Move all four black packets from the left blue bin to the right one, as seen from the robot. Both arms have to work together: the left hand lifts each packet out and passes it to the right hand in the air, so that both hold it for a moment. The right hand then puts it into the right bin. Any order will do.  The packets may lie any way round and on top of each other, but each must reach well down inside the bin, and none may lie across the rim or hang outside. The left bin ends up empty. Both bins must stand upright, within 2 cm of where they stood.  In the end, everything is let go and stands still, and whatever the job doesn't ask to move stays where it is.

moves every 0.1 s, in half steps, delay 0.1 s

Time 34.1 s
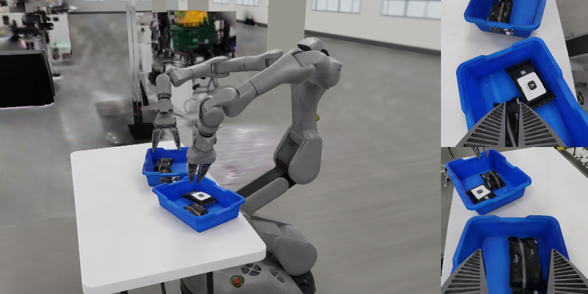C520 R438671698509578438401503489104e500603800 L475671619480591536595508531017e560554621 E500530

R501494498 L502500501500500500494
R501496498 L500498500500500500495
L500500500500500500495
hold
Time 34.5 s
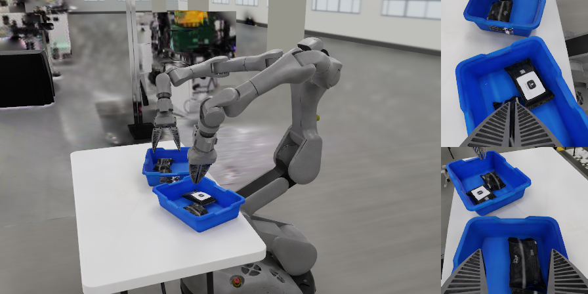C520 R438670698509577437401503489104e500603800 L475671619480591536595508531002e560554621 E500530

hold
hold
R519490487502496501500 L509494480503494499540
R537482476502494501500 L516488457505488497540
R566468458505488504500 L531504418506476494540
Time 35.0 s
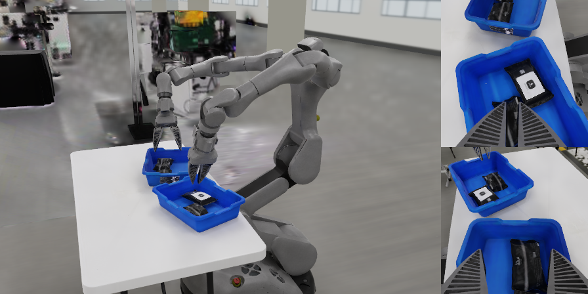C520 R441669696510578438401503488104e500602800 L476670617480591537594507534026e560555620 E500530

R586456448509482505500 L541522393509466490540
R597448441509478505500 L538536409509472492540e511554472
R598452437509476505500 L529542436504482495531e504550480
R577464449507482504500 L524534464502490494516
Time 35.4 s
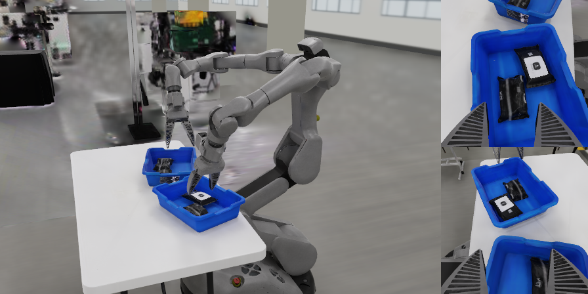C520 R458660686515581443403501475104e498597798 L482673601477589539587501550085e562561616 E500530

R558474464504488501500 L513514487501496496505
R528490484 L503502497
R508498494
hold
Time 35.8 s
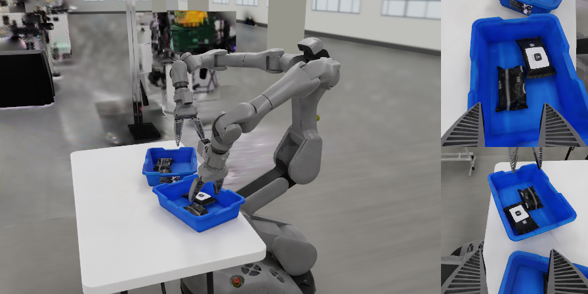C520 R468655680518582446405501468104e497594795 L484677598477589538585499553095e562564615 E500530

hold
L495524509500496500500
L492550518502492501500
L491570529502492501500
L489578532502494501500
